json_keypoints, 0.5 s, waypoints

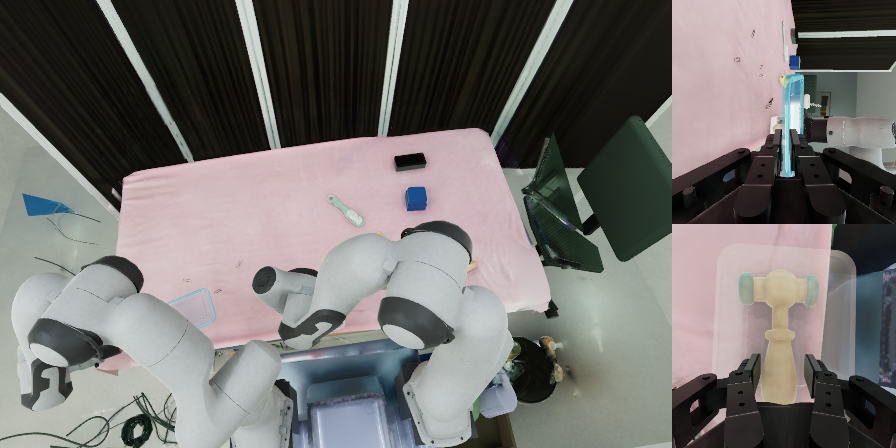R 230 81 43, -3 -27 -96, -100 -7 5, 39. L 235 513 113, 30 -94 -16, 5 -16 99, 7. Camera -114 18 1243, 48 -3 -88, -11 -99 -2
{"right": {"points": [234.0, 114.0, 158.4, 259.7, 83.2, 41.5, 201.1, 79.2, 44.5]}, "left": {"points": [199.2, 625.5, 133.2, 235.6, 510.6, 126.9, 234.1, 514.8, 100.1]}}

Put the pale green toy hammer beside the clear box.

{"right": {"points": [237.8, 118.0, 154.0, 244.3, 84.9, 38.4, 224.4, 83.5, 39.4]}, "left": {"points": [199.4, 625.5, 133.3, 235.4, 510.9, 124.1, 234.4, 513.9, 104.4]}}
